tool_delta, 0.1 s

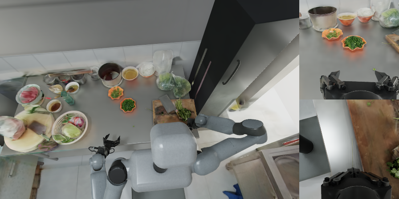R 281 1381 440, -25 97 5, 20 0 98, 2. L -314 1239 358, 16 57 80, 98 -1 -19, 89. Camera 1430, -2 87 48, 100 2 0

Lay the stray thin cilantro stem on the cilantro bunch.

R501498500500500500499
